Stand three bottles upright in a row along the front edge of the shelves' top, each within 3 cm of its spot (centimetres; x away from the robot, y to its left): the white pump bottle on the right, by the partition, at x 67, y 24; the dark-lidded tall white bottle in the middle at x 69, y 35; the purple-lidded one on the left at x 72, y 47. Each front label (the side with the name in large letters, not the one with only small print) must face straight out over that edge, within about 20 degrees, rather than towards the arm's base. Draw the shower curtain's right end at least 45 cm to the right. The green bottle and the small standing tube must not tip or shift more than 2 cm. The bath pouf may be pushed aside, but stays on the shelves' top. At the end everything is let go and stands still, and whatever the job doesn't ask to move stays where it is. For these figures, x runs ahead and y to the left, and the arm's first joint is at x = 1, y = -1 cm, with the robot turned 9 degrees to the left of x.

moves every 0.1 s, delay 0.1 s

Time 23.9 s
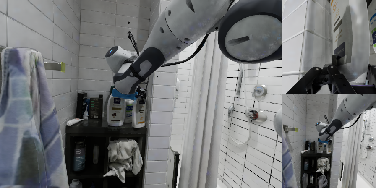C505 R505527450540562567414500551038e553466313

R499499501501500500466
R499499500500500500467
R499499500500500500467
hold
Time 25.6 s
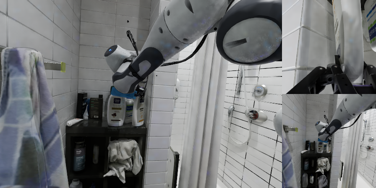C505 R503525451540561569414499551033e553466313

R505489496
R505492496
R506494495
R506495495
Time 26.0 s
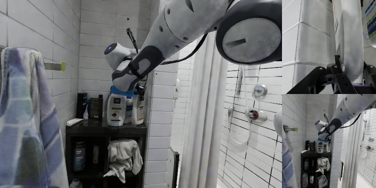C505 R503523451540561569414498551033e553466313

R506495495
R506495495
R505495496
R503496496
R502497497
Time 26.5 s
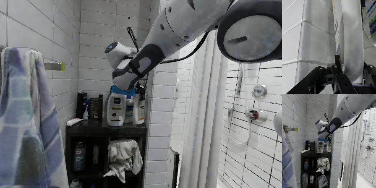C505 R504522451541562568414500552033e553465314

R500499497
R500501498
R500502499
R501502500
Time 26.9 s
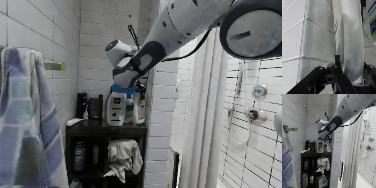C505 R504521450540562567414501551033e554464314

R501502500
R501502500
hold
hold
hold
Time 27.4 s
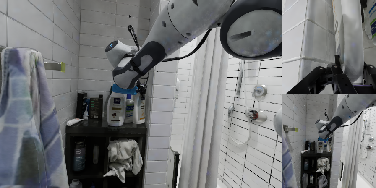C505 R504522450541562567414501551033e554464313

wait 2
R495499496501499500490
R490499490501497500490
R484498484501495501490
R481498479501494501490
R479498478500493502490
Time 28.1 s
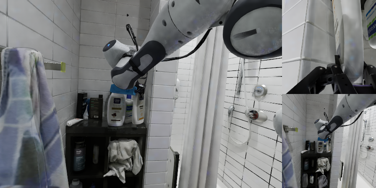C505 R501521446539561569412502548033e555464311

R479499478500493502490
R476498476500492503490
R473498474500491503490
R470498473500490503490
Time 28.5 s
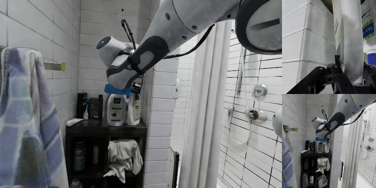C505 R495521439535561572409503542033e556463308

R469498472500489503490
R467499474499489503490
R466499475499489503490
R463500478499488503490
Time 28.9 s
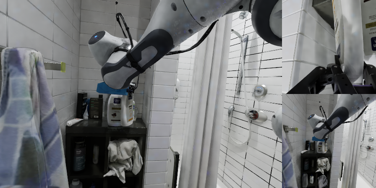C505 R485520430527560575405503532033e558462304

R460500480499487503490
R456499484498486503490
R453498488498486502490
R451496495498486502490
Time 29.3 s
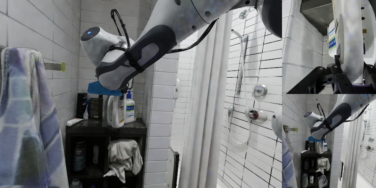C505 R474520424517560578402502520033e559461303

R451496501499486501490
R453496509499486501490
R455497515499487501490
R457498520500488501490
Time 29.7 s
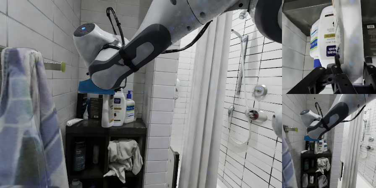C505 R462519422506561579400501507033e557462305

R457500523500488501490
R457502527500489500490
R456504531500489500490
R455506536500489500490
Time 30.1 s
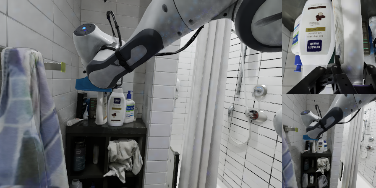C505 R451518428496562579400501495033e554465313

R454508540500489501490
R456510541500490501490
R459512540500491501490
R465516533499492501490
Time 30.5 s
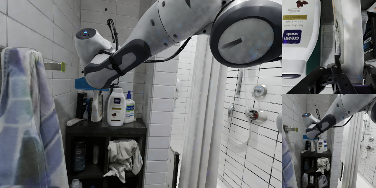C505 R443518437490561578401501486033e550470321

R471519527499494501490
R477522518499495501490
R482523511499497501490
R486519507
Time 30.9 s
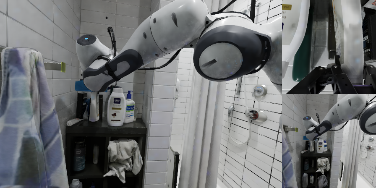C505 R437522444486561578402502481033e546475328

R489515505
R490511505
R492509506498498502490
R492509506498498502490
